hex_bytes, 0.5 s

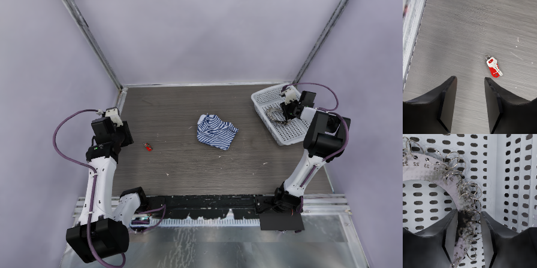R 466 822 601, -3 70 72, 89 -30 33, 29. L -360 684 379, -19 65 74, 97 -1 26, 36. Camera 856, -2 87 49, 100 3 0

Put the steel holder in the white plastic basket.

79A7CF876800800800FFF800800800800800800976
